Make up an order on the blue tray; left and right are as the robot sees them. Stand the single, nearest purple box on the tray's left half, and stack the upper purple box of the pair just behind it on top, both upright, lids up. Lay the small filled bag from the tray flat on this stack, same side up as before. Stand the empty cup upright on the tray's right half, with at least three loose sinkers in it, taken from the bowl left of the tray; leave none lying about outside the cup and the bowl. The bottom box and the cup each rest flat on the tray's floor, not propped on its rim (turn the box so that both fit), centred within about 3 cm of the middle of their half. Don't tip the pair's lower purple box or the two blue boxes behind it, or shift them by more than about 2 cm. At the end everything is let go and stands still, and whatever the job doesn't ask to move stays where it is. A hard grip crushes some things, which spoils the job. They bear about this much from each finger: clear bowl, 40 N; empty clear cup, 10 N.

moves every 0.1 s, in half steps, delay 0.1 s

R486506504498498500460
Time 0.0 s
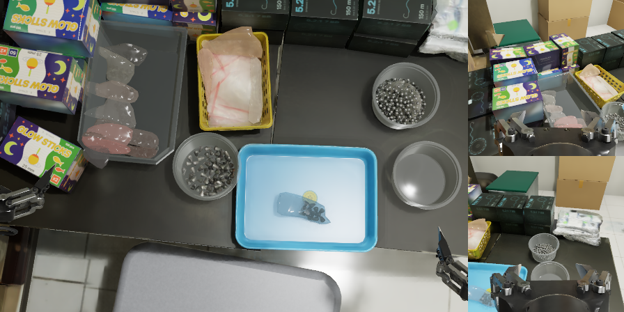C579 R585751273493560580599497510088e566697126 L426752303534561572590502456088e403701154

R472512506496496499460
R436522516490490499460
R406532524486486498460e572506529
R381536531484480498467e595520548
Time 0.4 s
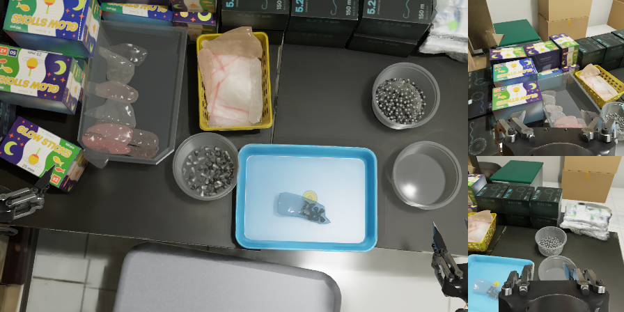C579 R577756275491565576599497514040e572698130 L426752303534561572590502456088e403701154

R367544529480478499480
R367542535481480496493
R365546529481478494500
R366552523479476491500e658510744
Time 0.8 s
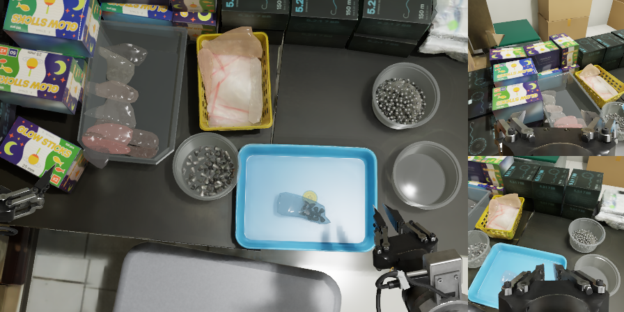C579 R551765281484575564596498526014e600700150 L426752303534561572590502456088e403701154

R372554525478476489500e598532764
R369558531478474487500e548544780
R363566534476472483500e509536807
R354570539475470479500e465538811
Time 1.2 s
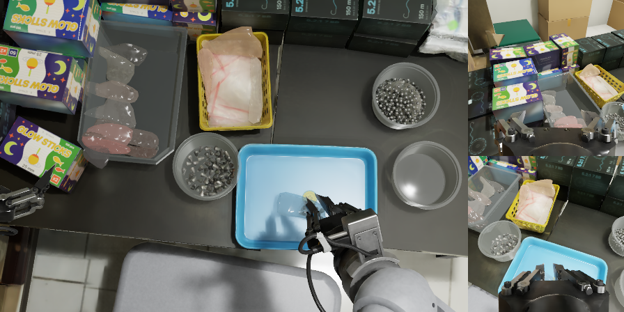C579 R527773285478582552593501538014e616705192 L426752303534561572590502456088e403701154

R350572543477468477500e424528806
R357568547479468475500e394512776
R377558550485474478500e380494713
R411558544490484485500
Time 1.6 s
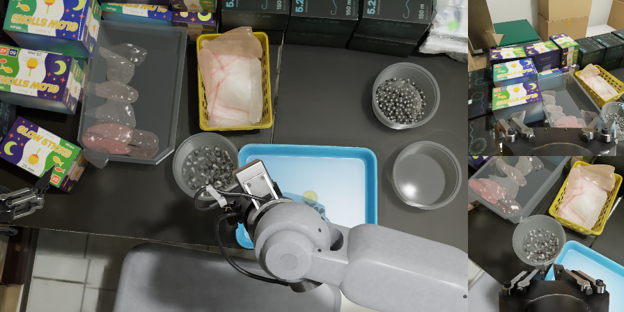C579 R494787291480593531582499557014e601712243 L426752303534561572590502456088e403701154

R434564537493490489500
R457582530493496495500e438500554
R474590532e454500536
R497574527
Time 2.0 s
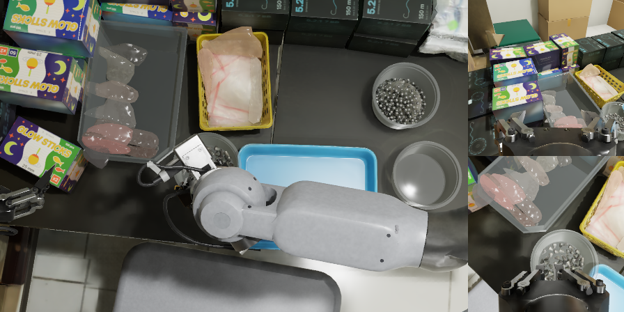C579 R483803298482595527580498561014e586712260 L426752303534561572590502456088e403701154

R496550517
R497524506e486490518
R500510498e494486517
R501500504
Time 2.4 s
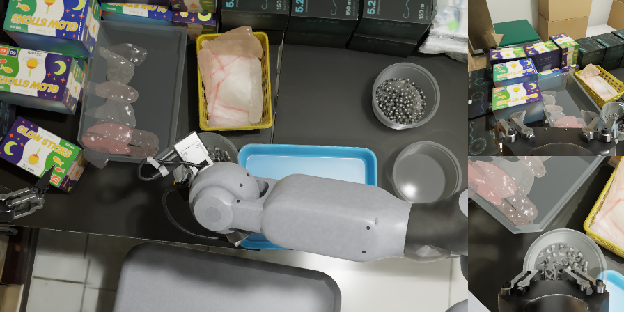C579 R483809299483595526580498560014e583712262 L426752303534561572590502456088e403701154

hold
hold
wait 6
R495510507
R491522511
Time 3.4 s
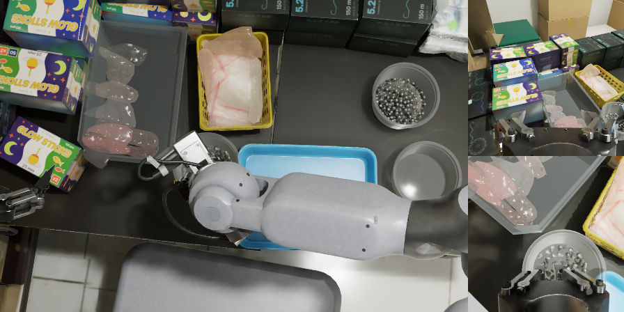C579 R482810300482595526580498560014e582711264 L426752303534561572590502456088e403701154

R493528511e479482527
R499528504e480474533
R502520512
R501520510
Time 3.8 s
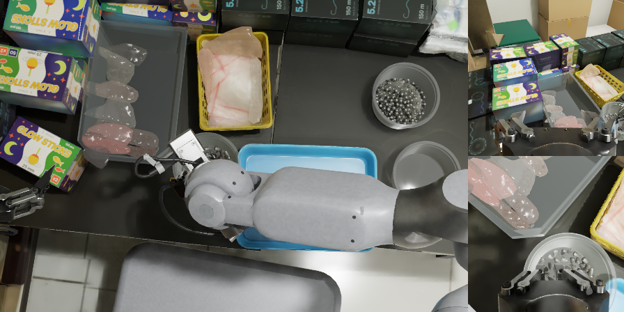C579 R481815302482595526580498560014e578709267 L426752303534561572590502456088e403701154

R501512504e490490513
R502506498e494488513
hold
hold
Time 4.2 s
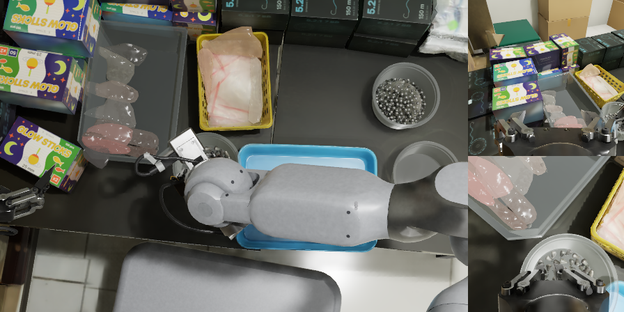C579 R481816302483595527580498560014e577707269 L426752303534561572590502456088e403701154

hold
R500500500500500498486
R500500500500500498486
R500498502502500500493
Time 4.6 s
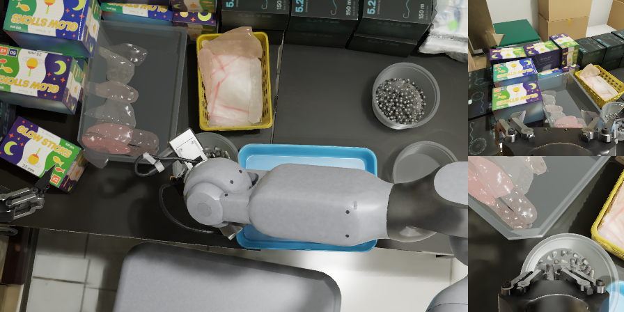C579 R480816302483595526580498560008e577707269 L426752303534561572590502456088e403701154

R502500502502500500493
R502500500500500500493
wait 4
R503484496
R507470491
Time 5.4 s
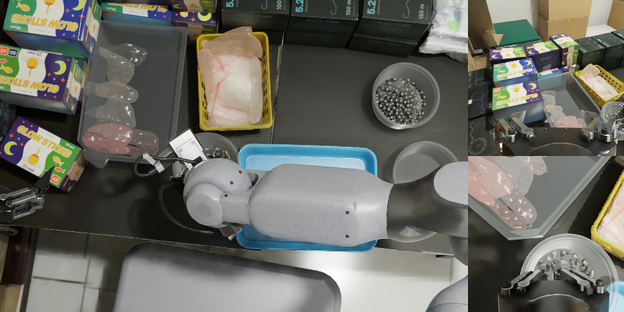C579 R481815301483595527580497560008e578706269 L426752303534561572590502456088e403701154

R510432485
R513404474e535442518
R521406477500502502493e540434517
R536422479502502500493
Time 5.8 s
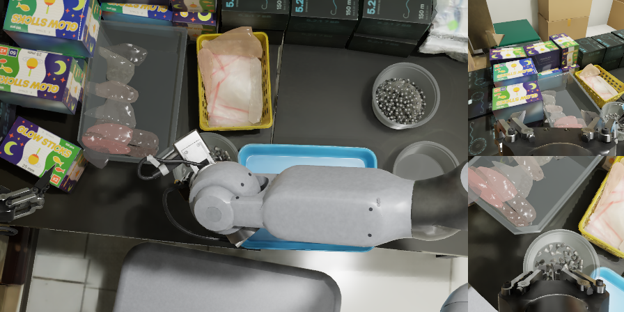C579 R485799298483595527581498559008e585699269 L426752303534561572590502456088e403701154

R569458485502512500493
R588478491500518502493
R616492495500526500493e586468447
R627496496500528502493e588468432
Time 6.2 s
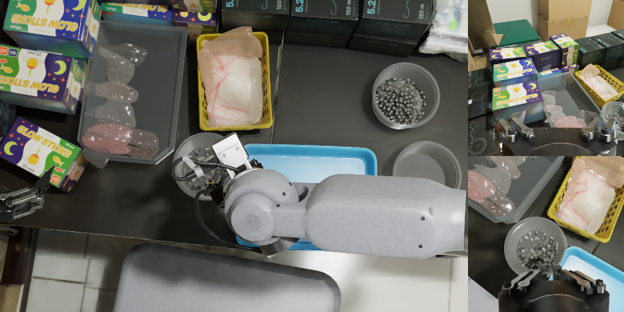C579 R501794296487595529587497550008e597692264 L426752303534561572590502456088e403701154

R630500491500528502493
R632500493500530500493
R630500489500530500493
R632500493500530500493
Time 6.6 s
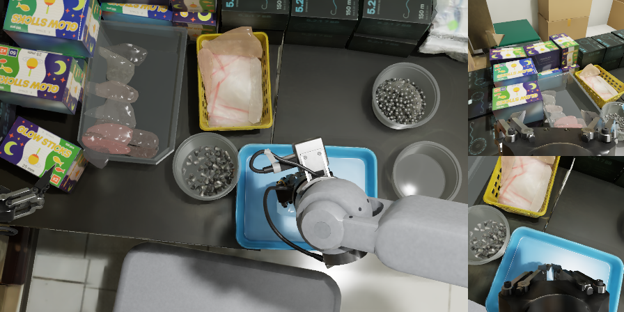C579 R532794296494595532596497527008e616684245 L426752303534561572590502456088e403701154

R632500495500528500493e557476396
R633498499502530500493e547478395
R632502495500530502493
R633502497500530502493
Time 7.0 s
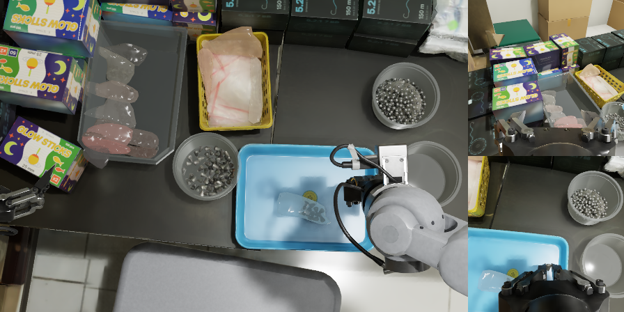C579 R559793295500595533600498506008e626678226 L426752303534561572590502456088e403701154

R629500500502528498493
R615498501502526498493
R579500504502518500493
R553500505502512500493e504498471
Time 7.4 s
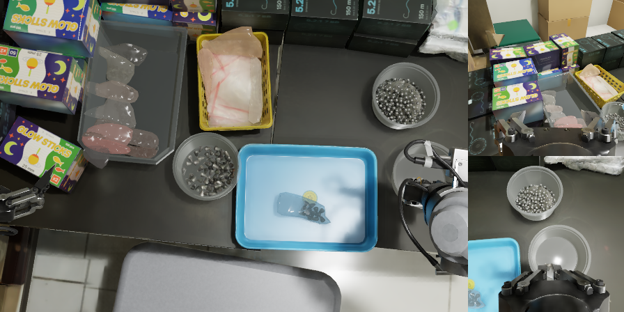C579 R582794294507594532599497489008e630673214 L426752303534561572590502456088e403701154

R521500503e502504484
R508502501
hold
hold
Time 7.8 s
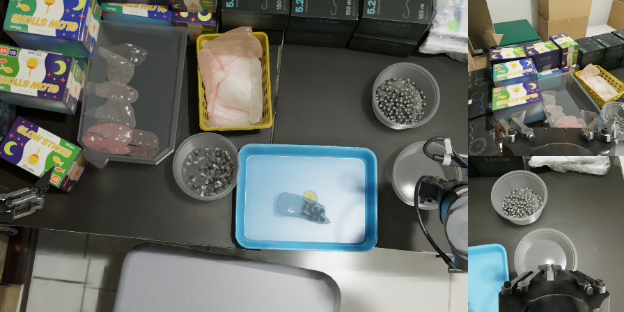C579 R585793295507594533599497486008e630673212 L426752303534561572590502456088e403701154

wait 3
R501512504
R501522508
R502546516
R505566520
R508574519
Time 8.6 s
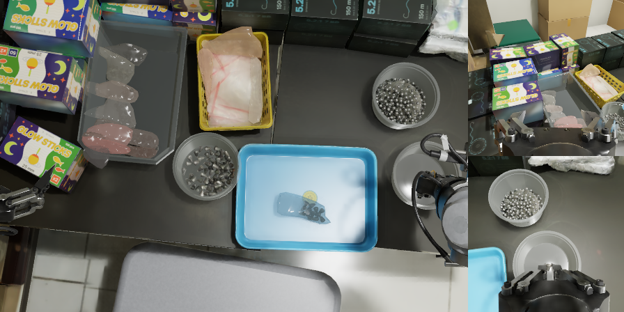C579 R585802298507594533599498487008e629677216 L426752303534561572590502456088e403701154

R511572521
R508554515
R507536509e491528507
R506516503e496518499
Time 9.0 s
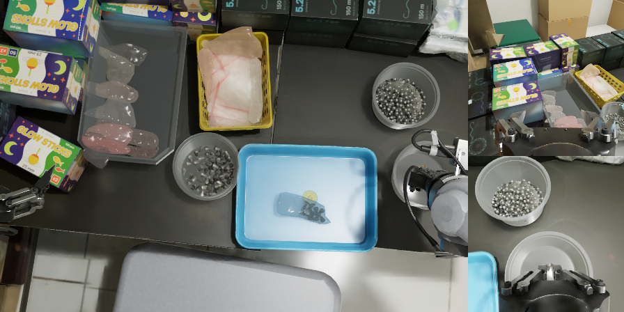C579 R586812301507594533599497486008e627682222 L426752303534561572590502456088e403701154

R500506502
hold
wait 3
R500500500500500500514
R500500500500500500506
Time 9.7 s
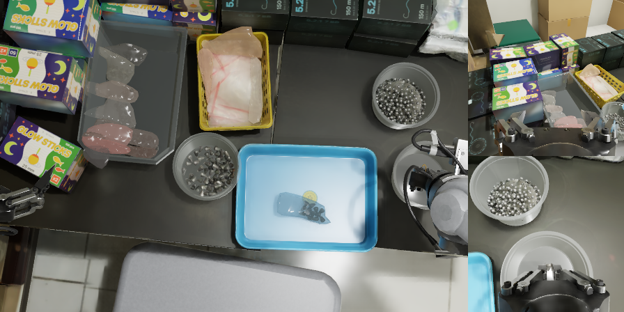C579 R586814302507594533599497486009e626684222 L426752303534561572590502456088e403701154

hold
hold
hold
hold
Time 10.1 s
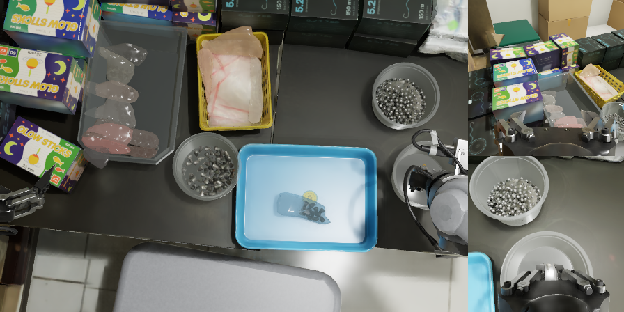C579 R586814302507594533599497486013e626684221 L426752303534561572590502456088e403701154

R500482500
R500464500
R500430502
R496408501
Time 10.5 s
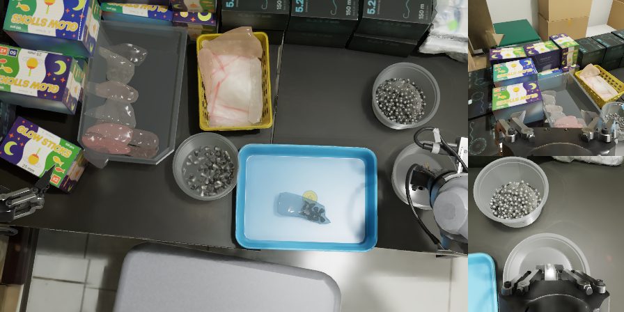C579 R586809301507594532599497486013e627682220 L426752303534561572590502456088e403701154

R472420506502494500500
R448444505502488500500
R409472500500480502500
R381488503500472502500
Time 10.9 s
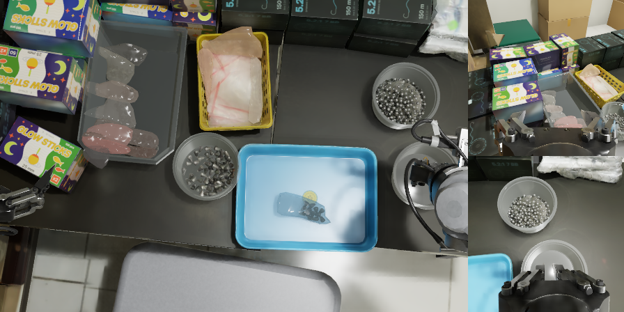C579 R578795302505594533600497493013e628679220 L426752303534561572590502456088e403701154

R361494500498468500500e476548551
R359496498498468500500e469554558
R351496499500468502500
R357496498500468500500
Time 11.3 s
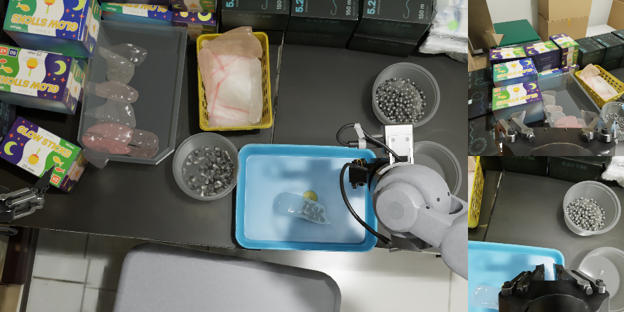C579 R552794303498594533599497514013e623686230 L426752303534561572590502456088e403701154

R356496496498468500500
R359496500498468500500
R361496502500468500500
R365498501500470498500
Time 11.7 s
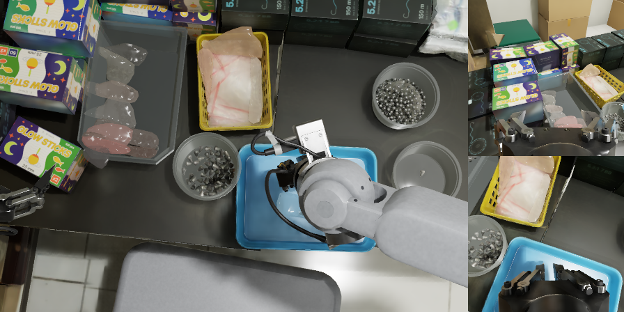C579 R518793302489595530592498540013e609695249 L426752303534561572590502456088e403701154

R369498503500470498500e415508592
R373498504500470500500e413496590
R405512510502478498500
R429530511500484498500
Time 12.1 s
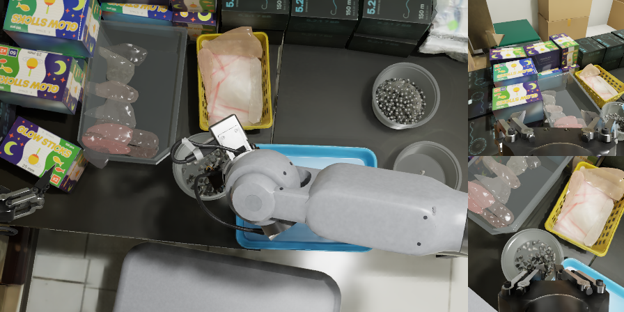C579 R494793302484595528583498556013e594698264 L426752303534561572590502456088e403701154

R458562518500492498500e444504535
R477586523e447506529
R497574523
R500552518
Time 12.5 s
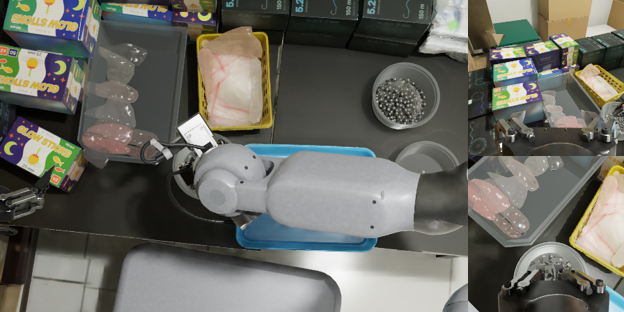C579 R484805306482595527579498561013e583700271 L426752303534561572590502456088e403701154

R501526506e485494512
R504510499e493488511
R502500504
hold
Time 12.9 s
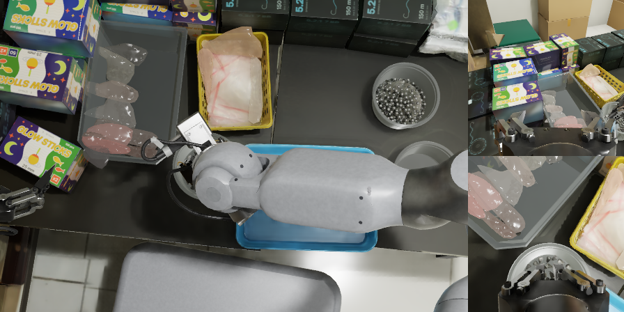C579 R484809307483595527580497560013e580700272 L426752303534561572590502456088e403701154

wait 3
R499512504
R495522509
R497526508
R497524506e480488517
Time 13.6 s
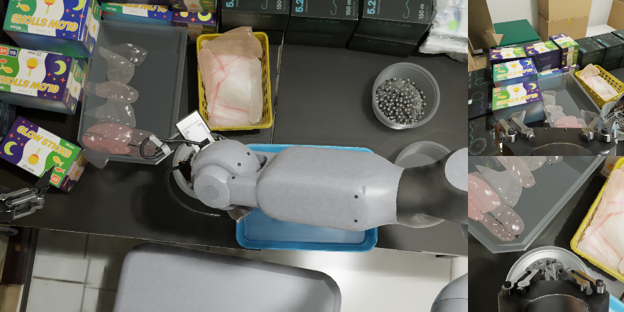C579 R483812308483595527580497560013e578701273 L426752303534561572590502456088e403701154

R499522504e480484519
R499516510
R503510506
R506508499
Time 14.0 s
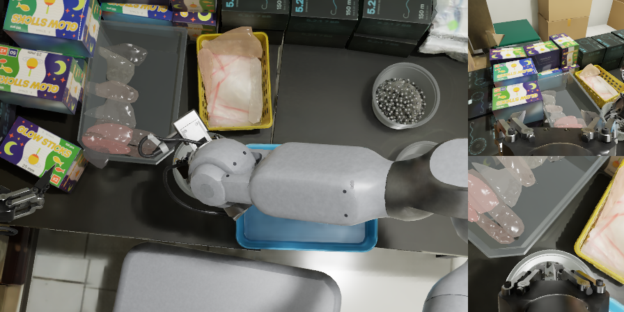C579 R482815309483595527580497560013e575699275 L426752303534561572590502456088e403701154

hold
hold
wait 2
R500502500500500500487
R500500500500500500487
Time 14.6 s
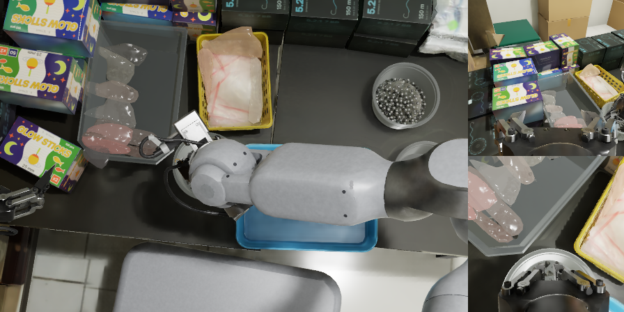C579 R482816309483595527580497560010e575700275 L426752303534561572590502456088e403701154

R500500500500500500494
R500500500500500500494
R500500500500500500494
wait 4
R503482496
R507466491
R514426484
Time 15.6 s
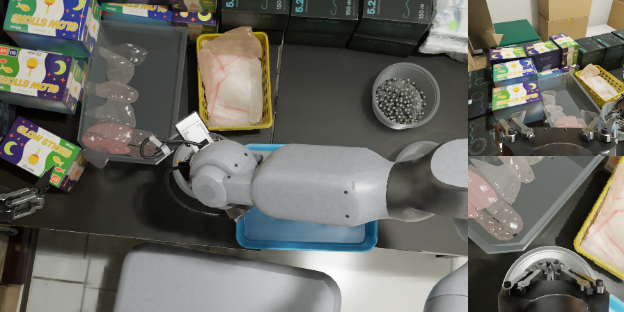C579 R483815308483595527580497560007e576698275 L426752303534561572590502456088e403701154

R517394476
R527402476500502502494
R539424477500506502494e552444493
R579460484500516500494e565454475
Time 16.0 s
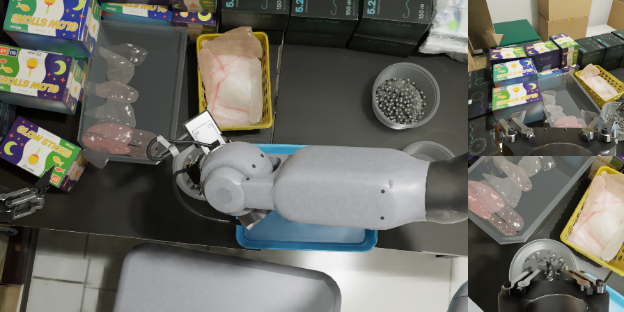C579 R489798304484595527581498558007e586690273 L426752303534561572590502456088e403701154

R606480492502522500494
R632498489500530500494
R638496490502532500494
R642496490502532500494
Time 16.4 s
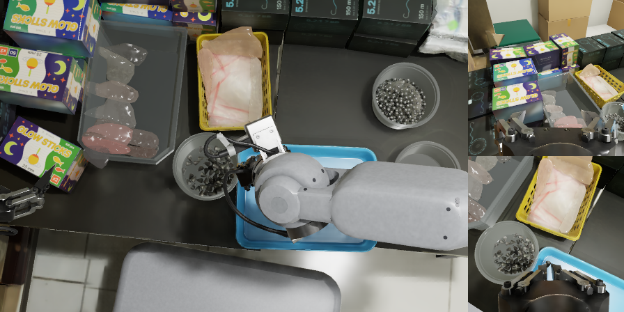C579 R513794303489595530591497542007e603684263 L426752303534561572590502456088e403701154

R640498490500532500494
R638498492500532500494e575488392
R638496492502532500494e566492387
R638498488500532502494
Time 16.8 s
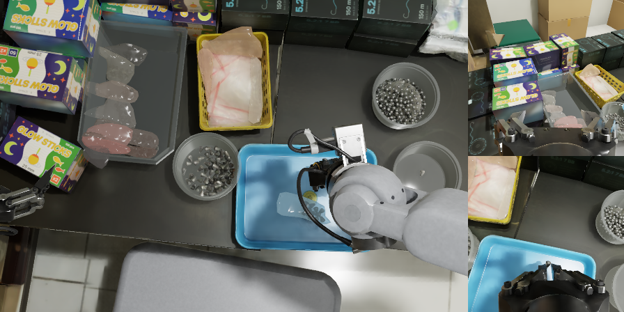C579 R543794301497594533598496519007e619679244 L426752303534561572590502456088e403701154

R638498492500532502494
R635498497502532500494
R629498500502530500494e524486420
R593516502502522500494e511502448
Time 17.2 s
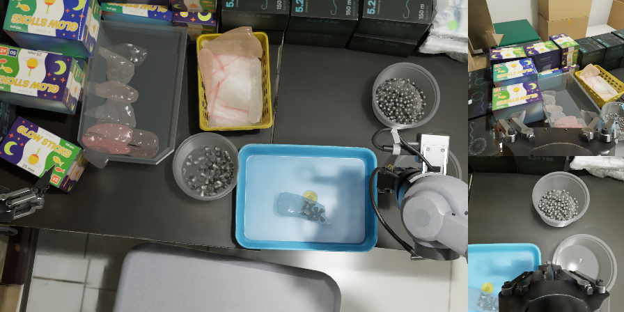C579 R574794299504594533600498493007e627675225 L426752303534561572590502456088e403701154

R564536500502516498494
R528568496500508500494
R512592500
R503580496
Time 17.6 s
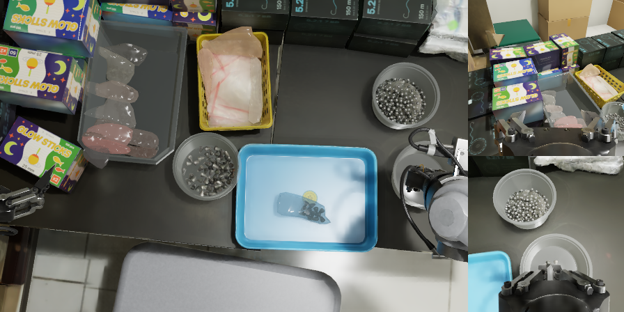C579 R581807300506594534599498486007e628678221 L426752303534561572590502456088e403701154

R508554497
R504524501e494520501
R500508500e497512494
hold
